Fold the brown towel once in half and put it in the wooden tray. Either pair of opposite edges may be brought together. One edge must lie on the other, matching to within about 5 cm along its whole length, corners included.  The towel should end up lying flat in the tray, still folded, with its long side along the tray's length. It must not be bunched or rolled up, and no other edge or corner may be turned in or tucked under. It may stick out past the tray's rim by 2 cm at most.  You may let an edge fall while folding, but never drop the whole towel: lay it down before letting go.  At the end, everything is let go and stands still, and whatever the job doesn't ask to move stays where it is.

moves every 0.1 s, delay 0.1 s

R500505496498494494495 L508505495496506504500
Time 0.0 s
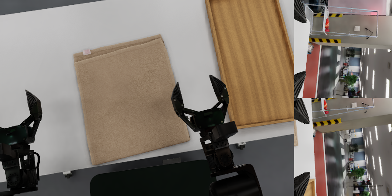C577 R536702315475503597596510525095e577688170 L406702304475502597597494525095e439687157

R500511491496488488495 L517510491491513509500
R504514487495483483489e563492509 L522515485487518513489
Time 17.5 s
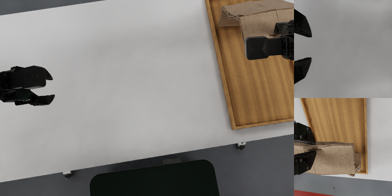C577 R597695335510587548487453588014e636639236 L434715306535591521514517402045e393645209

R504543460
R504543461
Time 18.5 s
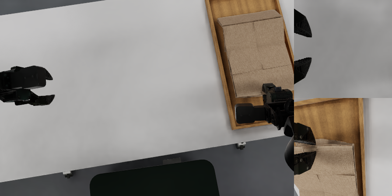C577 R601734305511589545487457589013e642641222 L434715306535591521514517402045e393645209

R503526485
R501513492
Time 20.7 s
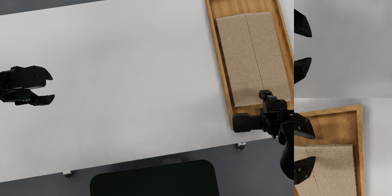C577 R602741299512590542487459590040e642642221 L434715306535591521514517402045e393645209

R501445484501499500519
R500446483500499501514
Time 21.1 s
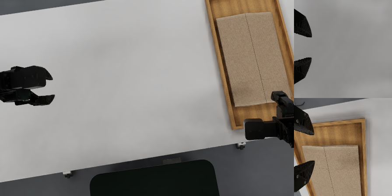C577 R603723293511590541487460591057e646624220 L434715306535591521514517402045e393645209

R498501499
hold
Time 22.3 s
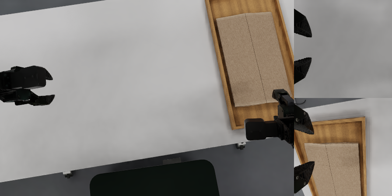C577 R603721293511590542486460590059e646622220 L434715306535591521514517402045e393645209

hold
hold
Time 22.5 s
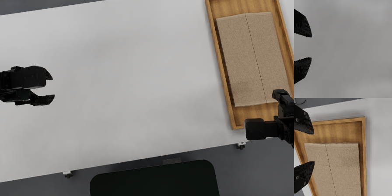C577 R603721293511590542486460590059e646622220 L434715306535591521514517402045e393645209

done
